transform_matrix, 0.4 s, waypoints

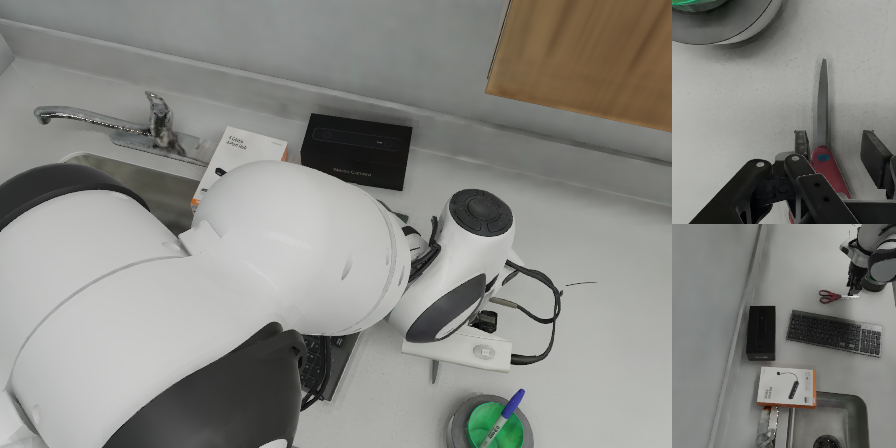R 448 -311 61, -1 -3 -100, -6 100 -3, 40. Camera 81 -245 911, 52 14 -84, 27 -96 0
matrix: -0.998 -0.059 -0.011 0.448 -0.059 0.998 -0.028 -0.311 0.013 -0.027 -1.000 0.061; gripper: 0.040

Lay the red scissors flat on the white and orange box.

matrix: -0.997 -0.076 -0.005 0.459 -0.076 0.997 -0.006 -0.311 0.005 -0.006 -1.000 0.011
